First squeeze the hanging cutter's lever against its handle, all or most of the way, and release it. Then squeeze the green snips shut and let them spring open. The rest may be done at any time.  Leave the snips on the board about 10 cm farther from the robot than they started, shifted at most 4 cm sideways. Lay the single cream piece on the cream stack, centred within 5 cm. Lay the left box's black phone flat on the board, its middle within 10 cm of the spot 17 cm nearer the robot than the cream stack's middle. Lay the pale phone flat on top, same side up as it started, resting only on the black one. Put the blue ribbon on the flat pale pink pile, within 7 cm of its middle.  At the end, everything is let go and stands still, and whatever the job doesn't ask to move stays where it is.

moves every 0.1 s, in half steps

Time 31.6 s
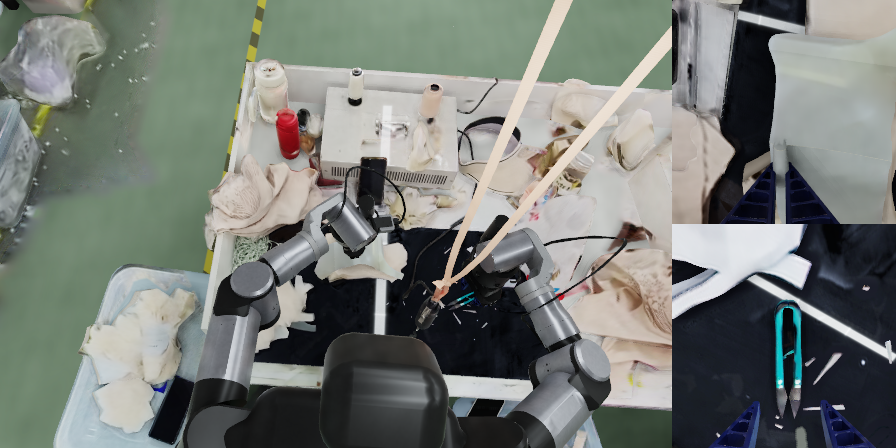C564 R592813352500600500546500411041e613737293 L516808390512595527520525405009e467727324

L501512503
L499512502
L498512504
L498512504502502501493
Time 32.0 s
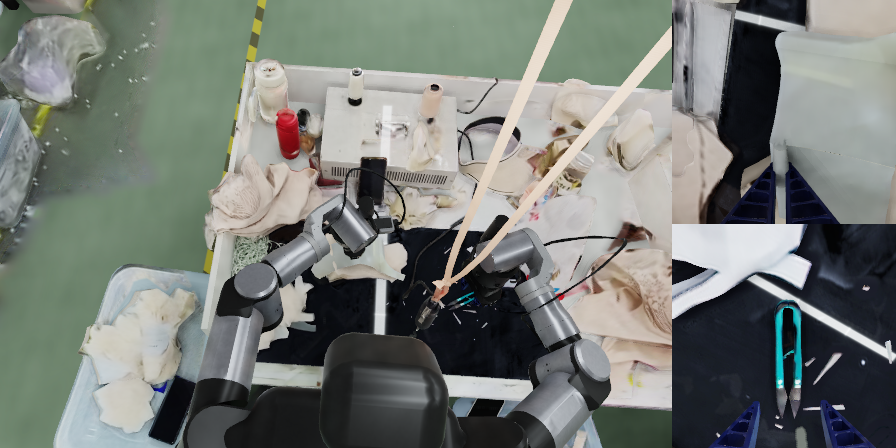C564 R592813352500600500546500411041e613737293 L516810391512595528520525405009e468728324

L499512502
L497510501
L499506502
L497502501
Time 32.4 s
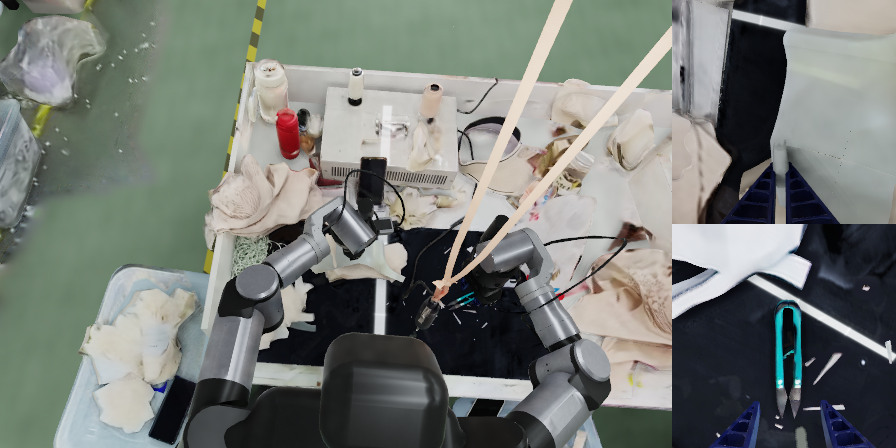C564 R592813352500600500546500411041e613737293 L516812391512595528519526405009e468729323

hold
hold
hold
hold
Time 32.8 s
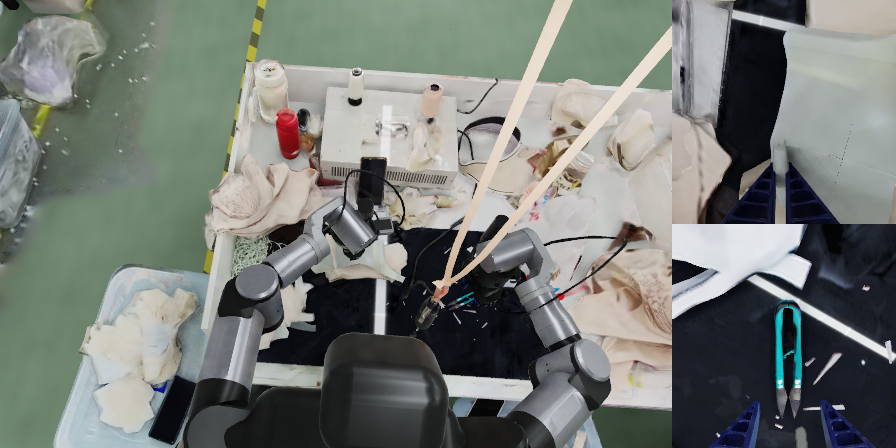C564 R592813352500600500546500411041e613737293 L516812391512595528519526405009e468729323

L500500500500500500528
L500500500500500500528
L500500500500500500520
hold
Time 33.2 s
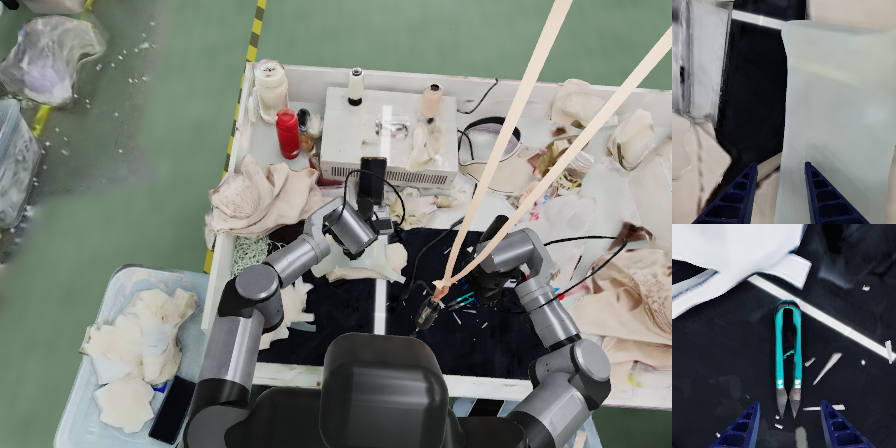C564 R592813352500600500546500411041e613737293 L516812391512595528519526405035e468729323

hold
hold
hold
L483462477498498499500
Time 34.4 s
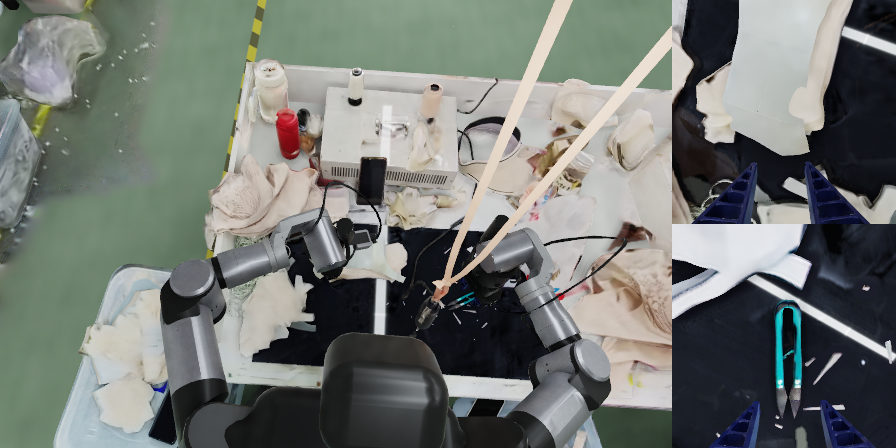C564 R592813352500600500546500411041e613737293 L499799370509597523530519406035e439724324

L476498460496496500500e466512488
L475502459494496499500e465514485
L467504448495492497500
L457504440494490499500
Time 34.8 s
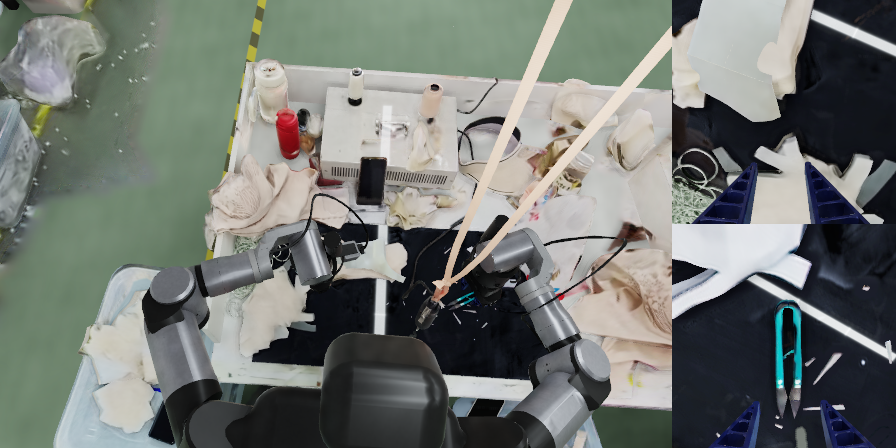C564 R592813352500600500546500411041e613737293 L492800360509598520535515408035e430725320

L475502459496494500500
L475504459495494497500
L466506450495492497500
L457510440494490499500
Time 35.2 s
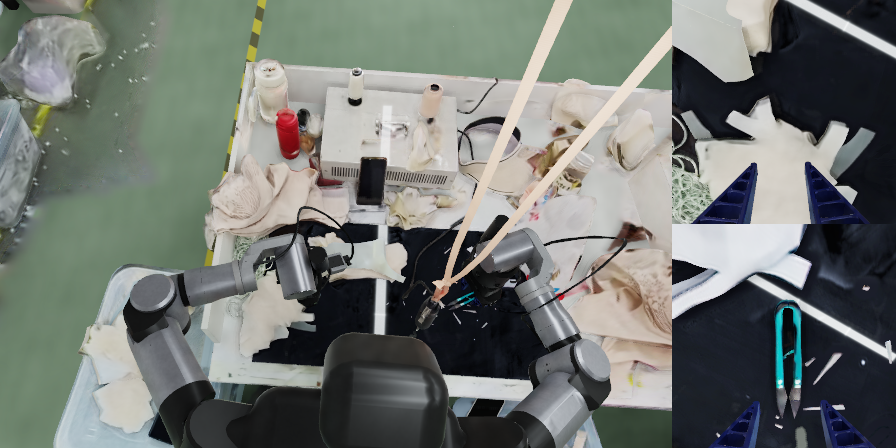C564 R592813352500600500546500411041e613737293 L485801351508598517541512409035e422725316

L475504459496494500500
L472506460494494499500
L465508451495492497500
L456514442494490499500
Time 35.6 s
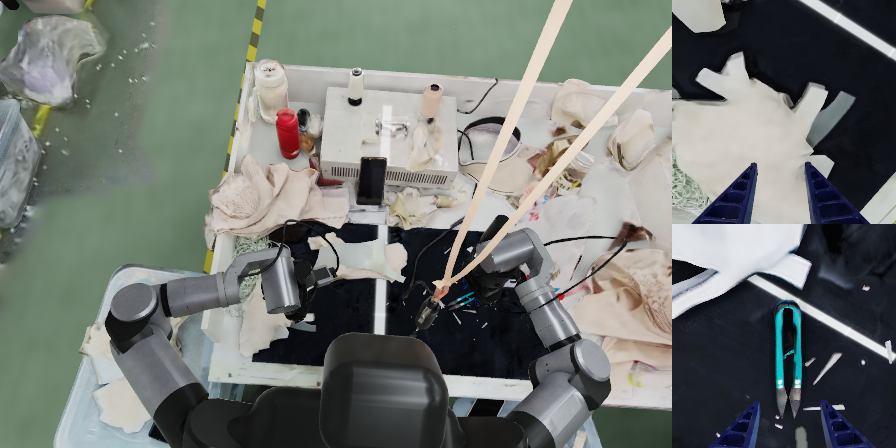C564 R592813352500600500546500411041e613737293 L477803341507599513546508412035e414725311

L474508461496494498500e470510472
L473508462496494498500e469508469
L464510453495490497500
L455514444494488499500
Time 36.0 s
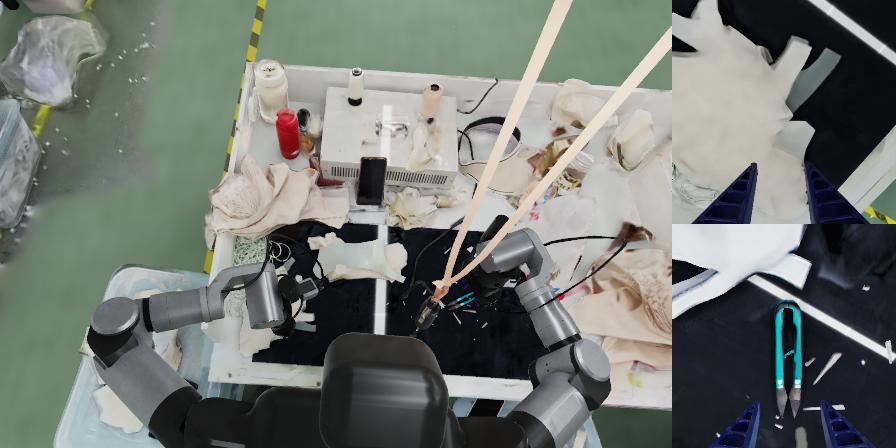C564 R592813352500600500546500411041e613737293 L470805332507599510552505415035e407725304

L473508462496494498500
L472510464496494498500
L462512457496490498500
L452516446495488497500
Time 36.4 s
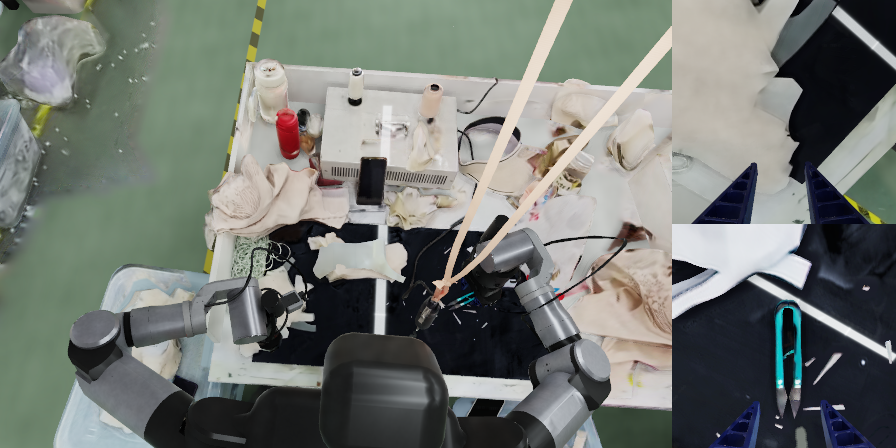C564 R592813352500600500546500411041e613737293 L462808323508599508557502418035e400722297

L470510463496492498500
L469512465498492499508
L462516457496490498508
L450518445494488499505
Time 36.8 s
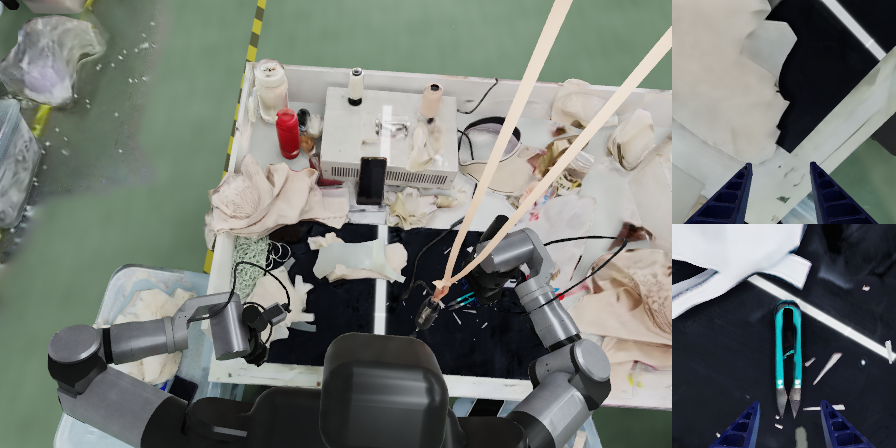C564 R592813352500600500546500411041e613737293 L454810315508599507563500422042e394717289

L467512464496492498500
L467514464497492501508
L459518459498488499508
L448520449496486500505
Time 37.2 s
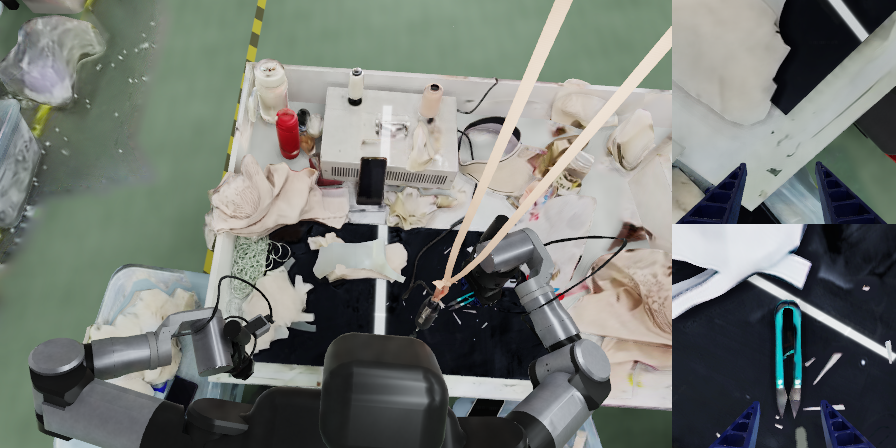C564 R592813352500600500546500411041e613737293 L445814307508599506569498427049e391711281

L463514464497490501500
L464514466498490499508
L455518462498488499508
L444524453497486501505
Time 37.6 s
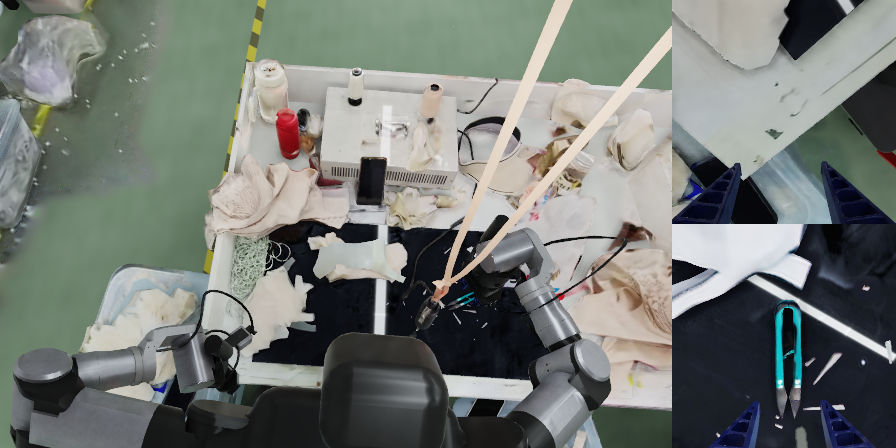C564 R592813352500600500546500411041e613737293 L437817300508599506574498433057e389704275

L463518468499490502500
L457518470498488504509
L450522470499484502509
L436528463498482504505
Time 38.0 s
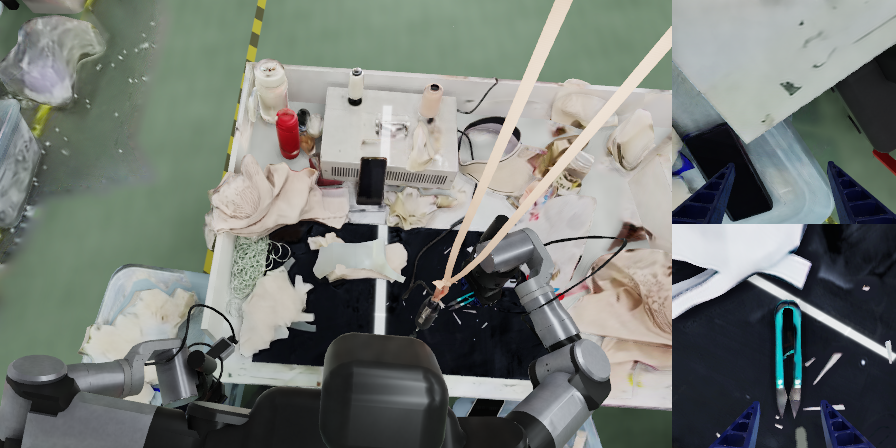C564 R592813352500600500546500411041e613737293 L427821294507600506580498441065e389699272

L457520474499488502500
L457522479498488504510
L445528484498482504510
L435534478497480505506
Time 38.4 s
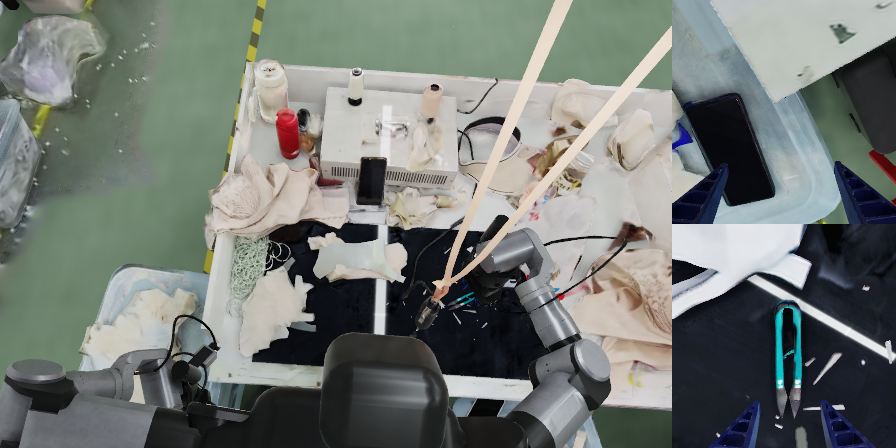C564 R592813352500600500546500411041e613737293 L417826289504600506586499450075e388699270

L453524486498486504500
L456528492496486503510
L449538497496482503510
L440542497495480504506
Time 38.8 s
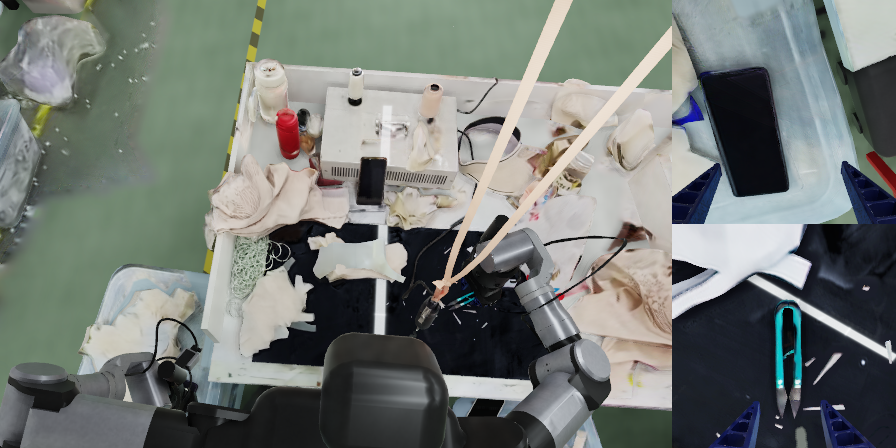C564 R592813352500600500546500411041e613737293 L408833287502600503592500460084e388702270

L456530497496486503500
L471530503499490502500
L481534506497492501500
L482532504497494501500e498534492
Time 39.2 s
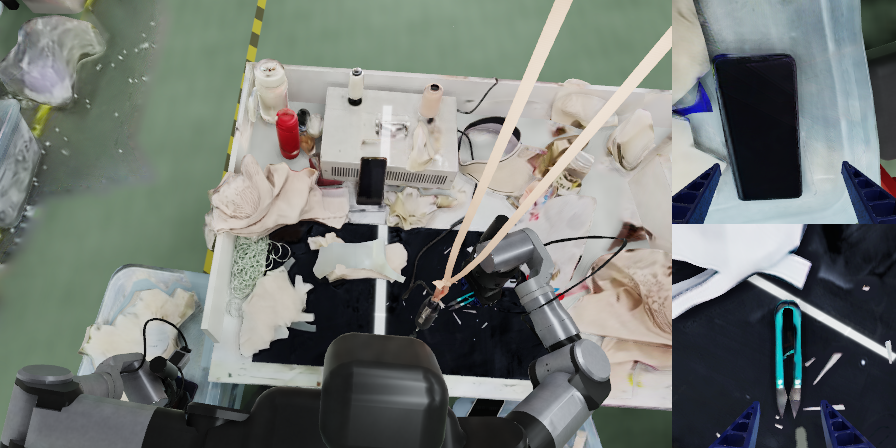C564 R592813352500600500546500411041e613737293 L402839287501600501594500466085e388707270

L483526507499494502500e499528490
L487520502500494500500
L491516504
L492514502500496500500
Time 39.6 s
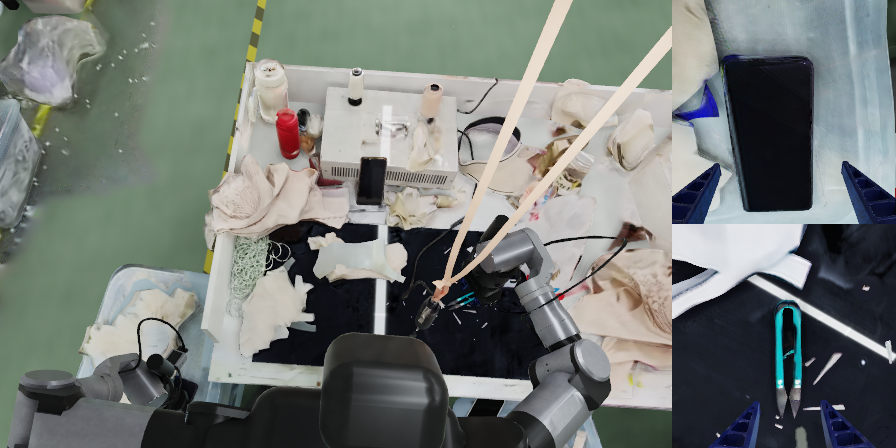C564 R592813352500600500546500411041e613737293 L400843287500600501595500469085e387711269

L493512501
L494510503
L494510503500498500500
L495510504
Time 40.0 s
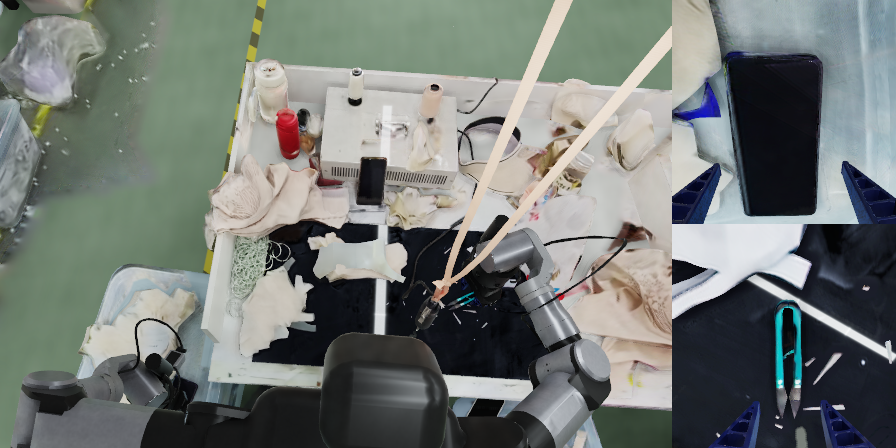C564 R592813352500600500546500411041e613737293 L399845287500600500595500470085e388713269

L495508504
L498504504
hold
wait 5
L501504498
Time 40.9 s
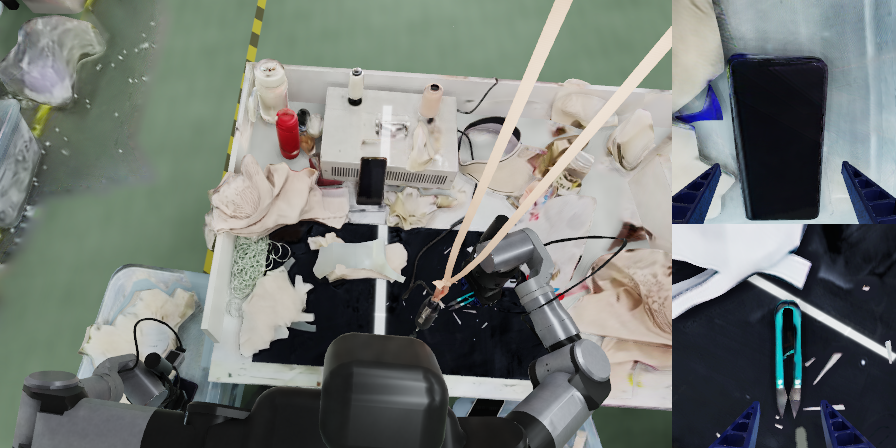C564 R592813352500600500546500411041e613737293 L398846288500600500595500470085e388714269

L499508497
L497510496
L496512495
L496512495
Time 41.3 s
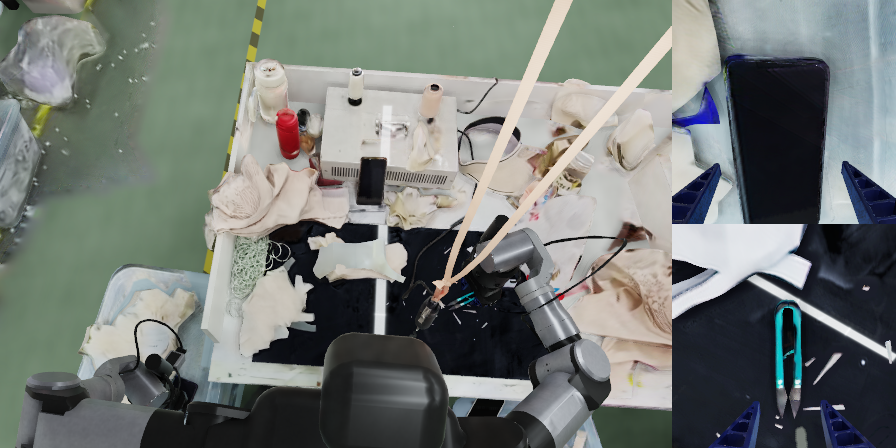C564 R592813352500600500546500411041e613737293 L398848288501600500596500471085e388716269

L496510495
L497510496
L499512497
L499512497
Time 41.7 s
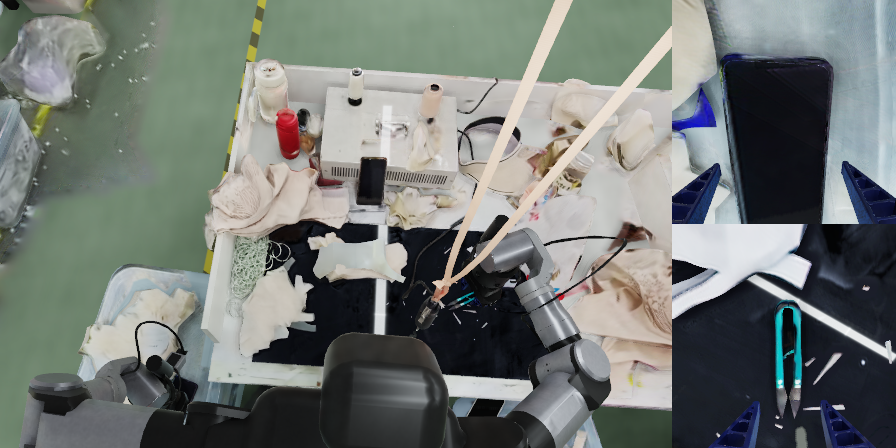C564 R592813352500600500546500411041e613737293 L398851287501600500596500471085e388718269

L496510498
L498510499
L498512499
L498512499
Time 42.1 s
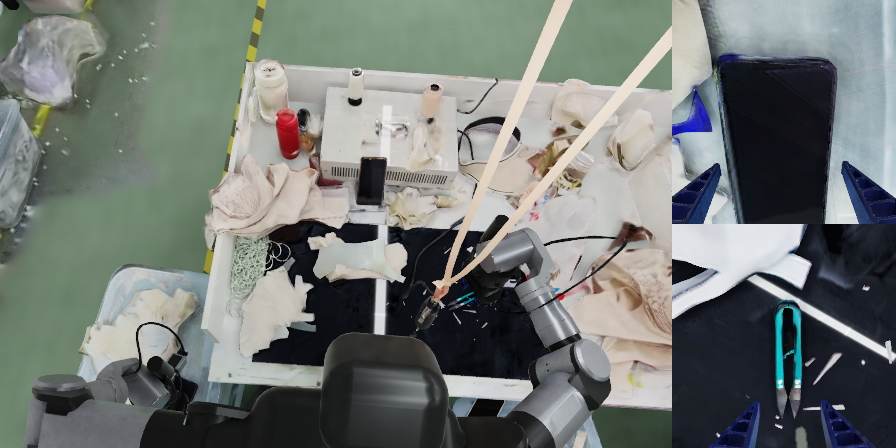C564 R592813352500600500546500411041e613737293 L398853287501600500596500470085e388720269

L498510499
L500510500
L500512500
L497512501
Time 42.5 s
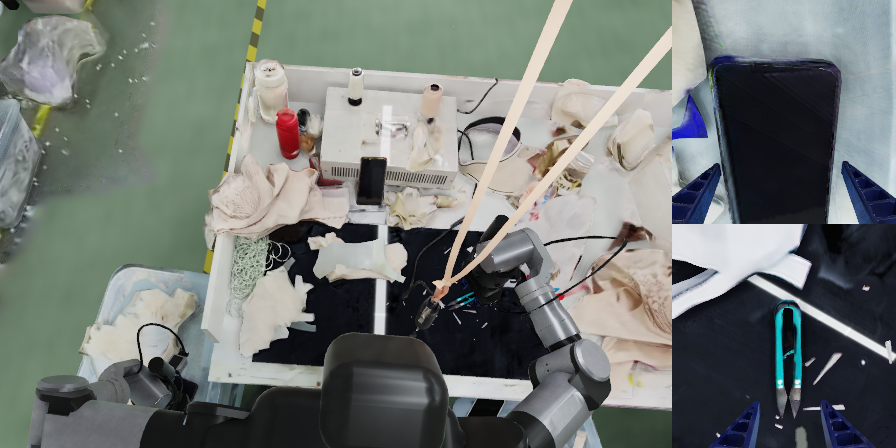C564 R592813352500600500546500411041e613737293 L398855287501600500596500470085e389722269

L497510501
L499506502
hold
L500500500
hold
L500498500
L501496498
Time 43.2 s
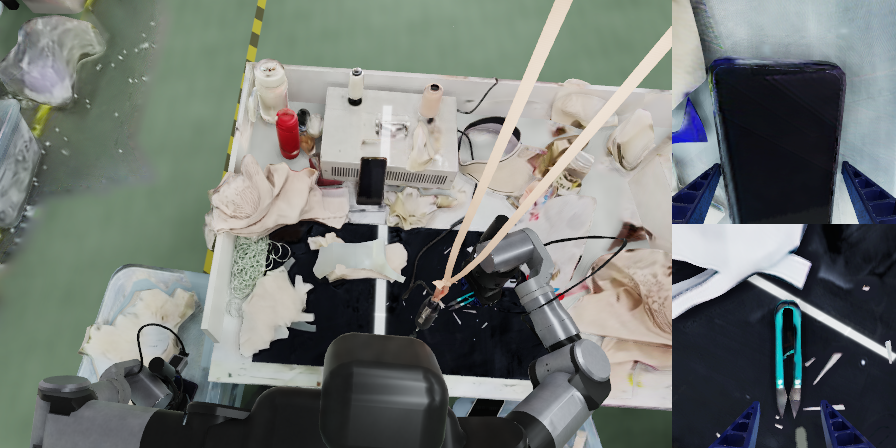C564 R592813352500600500546500411041e613737293 L398856287500600500596500470085e389723269

hold
hold
hold
L500500500500500500460
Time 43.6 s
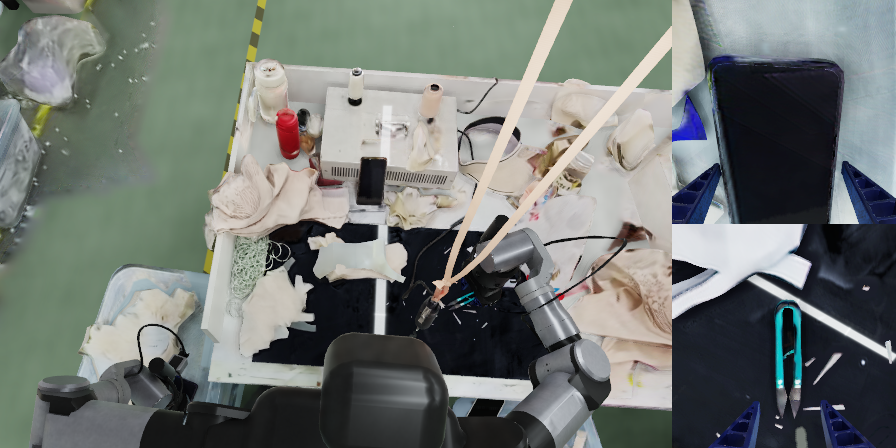C564 R592813352500600500546500411041e613737293 L398856287500600500596500470079e389723269

L499500502500500500460
L499500502500500500460
L500500500500500500460
L500500500500500500460
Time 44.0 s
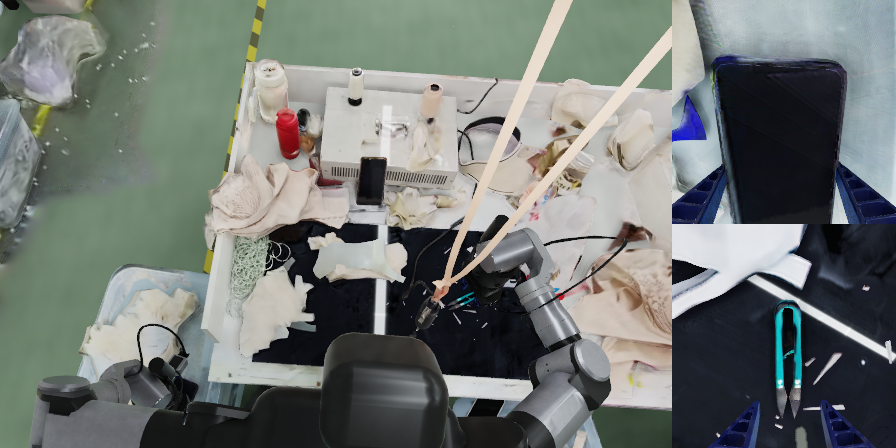C564 R592813352500600500546500411041e613737293 L398856287500600500595500470074e389722269

L497476489
L495452477
L497466480
L505490491
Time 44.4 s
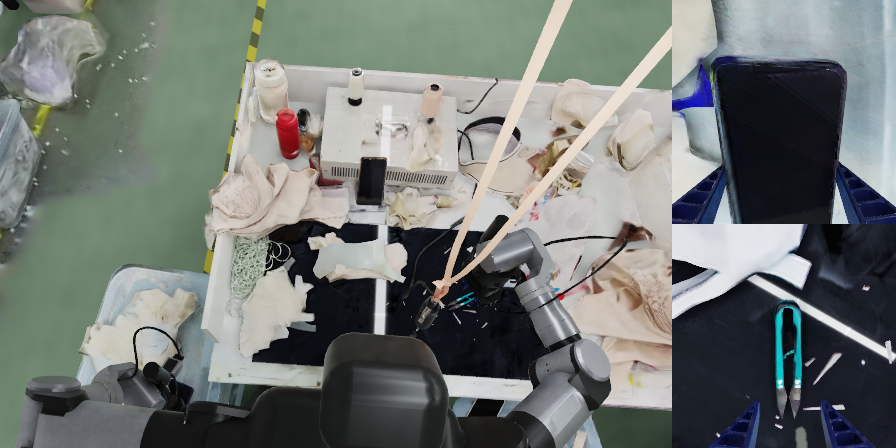C564 R592813352500600500546500411041e613737293 L397850284500600500596500470074e388716268

L504500500
hold
hold
L521456507499488497490
L542414514497476494490
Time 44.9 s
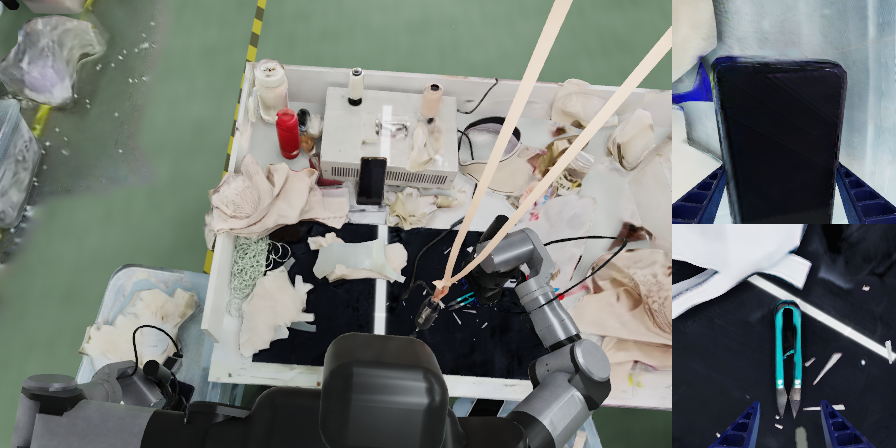C564 R592813352500600500546500411041e613737293 L399844284501600499597498477074e388711268

L556396523496474491490
L559396521497474489490
L561398522498476492490
L563402523498474492490
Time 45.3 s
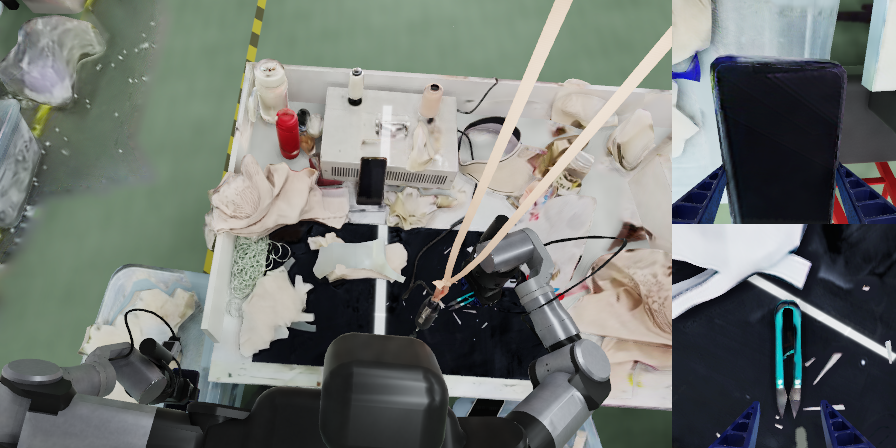C564 R592813352500600500546500411041e613737293 L411823289508600497600492497074e390693270

L574410527496474491490
L578414529495474493490
L576436528497480494490
L566456525496486495490
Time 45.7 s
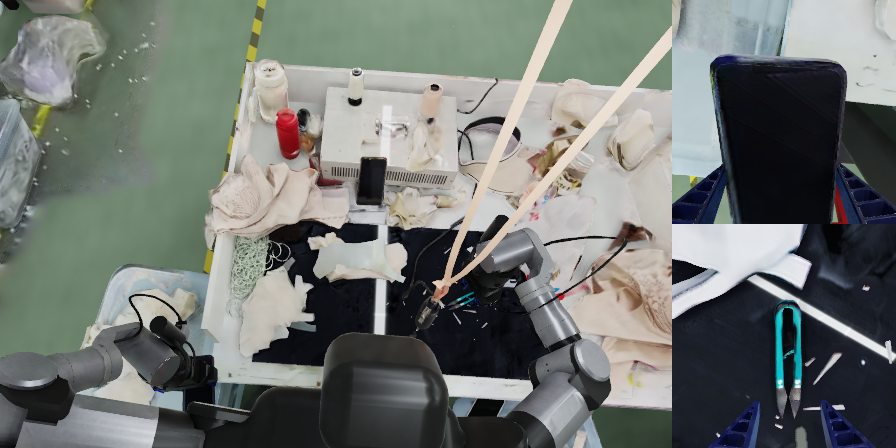C564 R592813352500600500546500411041e613737293 L425808294513599496598488516074e392684270

L564464521495486497490
L543476517496492498490
L547482519497494496490
L558484523496488498490
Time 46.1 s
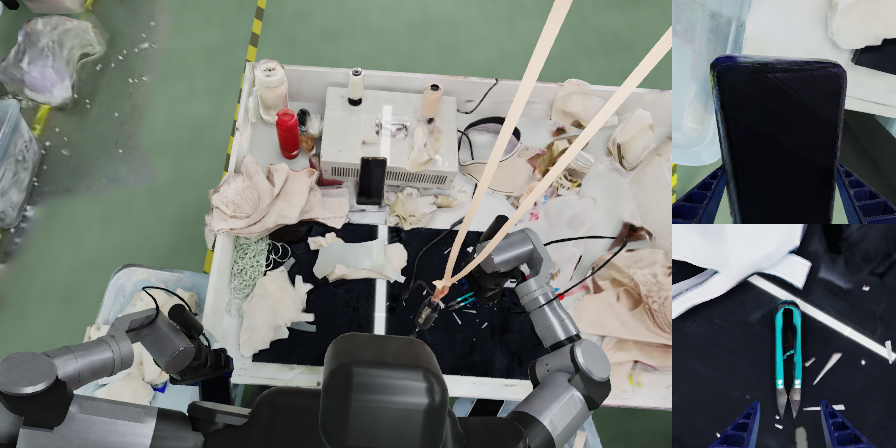C564 R592813352500600500546500411041e613737293 L435803297515599493596488525074e392688272

L571480528496488498490
L547486519496494498490
L548490521499496497490
L557494524497490501490
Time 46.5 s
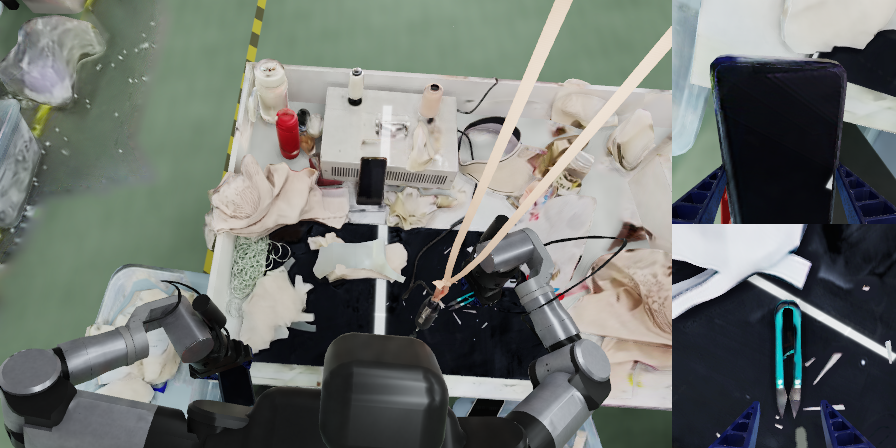C564 R592813352500600500546500411041e613737293 L447801301516598491594488532074e390698276

L571492532500490500490
L549494522
L547496523500496500490e511568531
L555500528499492502490e522586544
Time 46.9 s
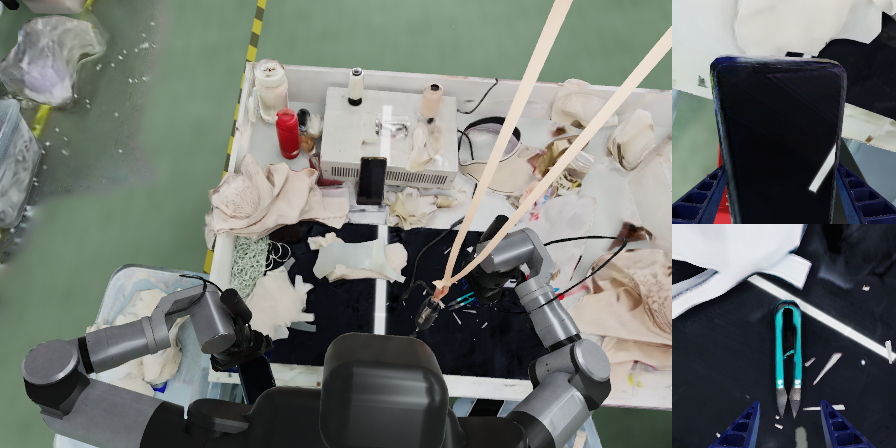C564 R592813352500600500546500411041e613737293 L458800306515598491592489537074e392713284

L570498534502492501490
L547498523
L545502522501496503490
L553506529500492504490
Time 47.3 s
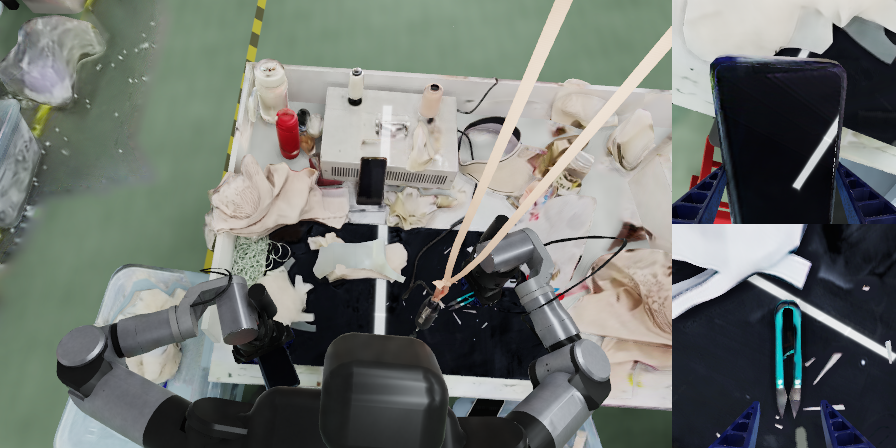C564 R592813352500600500546500411041e613737293 L469800311514599493590491542074e399725293

L569506533501494503490
L544504524
L542506523503496504490
L553512529503492506490
